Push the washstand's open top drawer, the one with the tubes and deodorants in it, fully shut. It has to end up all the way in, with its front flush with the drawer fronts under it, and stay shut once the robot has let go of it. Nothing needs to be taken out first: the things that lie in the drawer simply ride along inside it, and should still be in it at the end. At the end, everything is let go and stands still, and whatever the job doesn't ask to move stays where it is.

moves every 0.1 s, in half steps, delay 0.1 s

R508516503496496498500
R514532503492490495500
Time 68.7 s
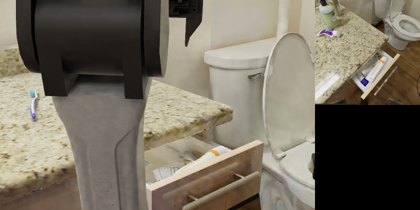C520 R501537424507568573599501489074

R529568509485480492500
R541604510477470490500
R551636513471460489500
R552652517469452489500
R550652521475446493500
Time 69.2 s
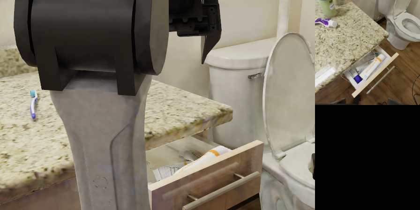C520 R508548425503572569600495501074

R550646523480444496500
R548640523486442499500
R548638523492442501500
R546644521496442504500
R546648519499444506500
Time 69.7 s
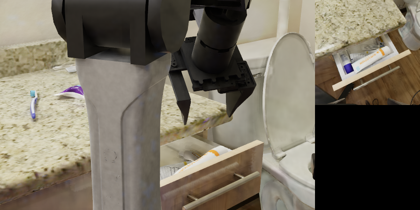C520 R521572428487580559595494529074

R544652519503446510500
R541652516507450513500
R531642513507456513500
R523632512509462513500
R511616513509468513500
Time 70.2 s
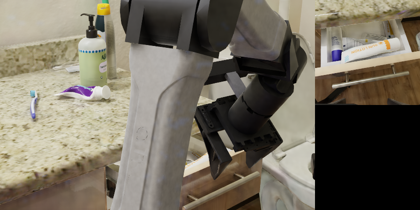C520 R532598431467578553585499553074

R508602517509472511500
R502584522509478509500
R497572530507484507500
R482550534506490505500
R472536539504492504500
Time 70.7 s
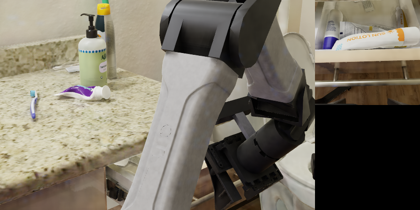C520 R533614434457575550577502563074

R459526542505496507500
R451522547507496513500
R445526551512500519500
R433526564519500526500
R422526576527498531500
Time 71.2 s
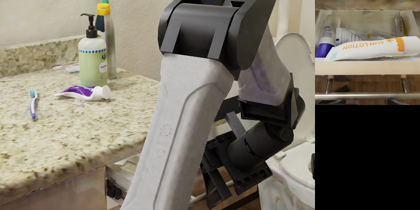C520 R529615441455572553577500564074

R417524582533496534500
R417524580533496532500
R422522572531496531500
R425518569527496529500
R425516567525496527500
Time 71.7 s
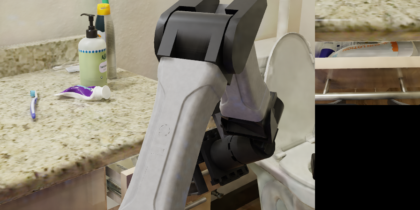C520 R518616454446554564577501564074

R425512563518496520500
R428506559514496516500
R434506554509496511500
R432504555505496509500
R441502546506494505500
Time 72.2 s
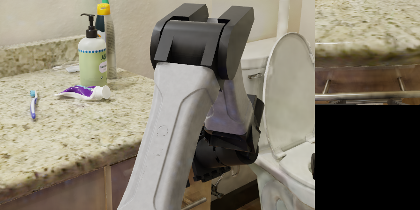C520 R511616464442544569577502563074

R452502535504494504500
R466506517501496506500
R468504515501496506500
R468504517504494504500
R468504517504494504500
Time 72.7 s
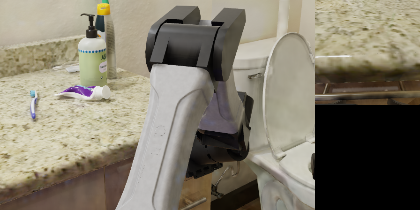C520 R508616467442543569577502563074

R468504517504494504500
R468504517504494504500
R468504517504494504500
R468504517504494504500
R468504517504494504500
R468504517504494504500
R468504517504494504500
R484502500504494504500
R498500482504494504500
R516494461504494504500
R534486441504494504500
R537484437502494504500
R543474436
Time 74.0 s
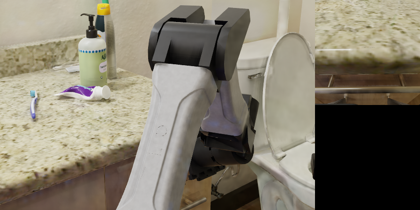C520 R510615464441541569576501565074

R533474437496496504500
R517482433491494505500
R509492435489494507500
R500502440487494509500
R507498436487496509500
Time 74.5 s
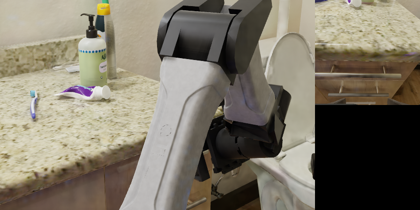C520 R520608458442539571576496564074

R513488431487496509500
R508488443489496509500
R499494456491496509500
R487502469491496509500
R483506474491496507500
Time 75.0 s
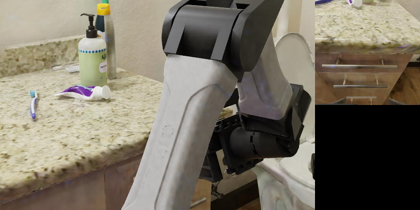C520 R525605452441540570576498565074

R482504478491496507500
R484504480493498507500
R486502482493498505500
R491500487
R493502489
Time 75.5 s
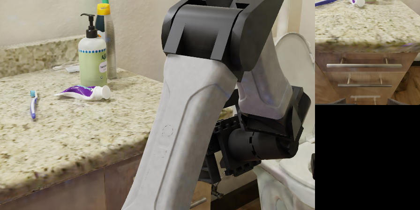C520 R523605450440541568575501566074

R495506491
R497508494
R498506498
hold
hold
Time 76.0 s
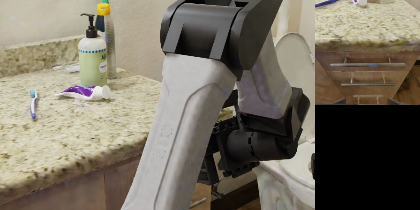C520 R522606449439541567575503566074

hold
hold
hold
hold
hold
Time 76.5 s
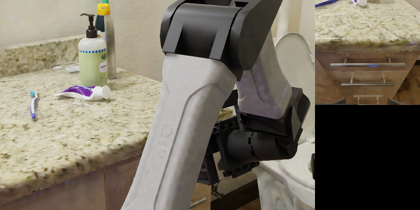C520 R522606449439541567575503566074

hold
hold
hold
hold
hold
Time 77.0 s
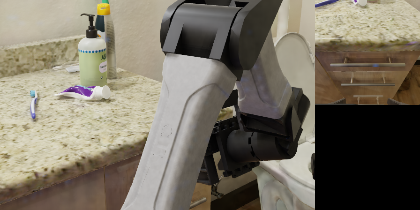C520 R522606449439541567575503566074

done
